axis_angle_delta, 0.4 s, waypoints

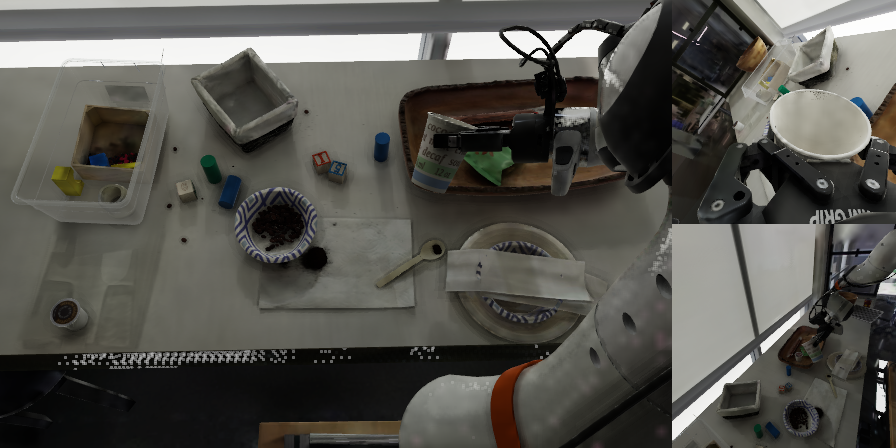R 509 4 182, 22 93 -30, 61 -37 -70, 82. Camera -2 171 870, 46 0 -89, -1 -100 -1

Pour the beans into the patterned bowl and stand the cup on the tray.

position: 2.8 -6.1 -0.5; rotation: -0.48 -0.88 -0.05 11.7; gripper: 8.1
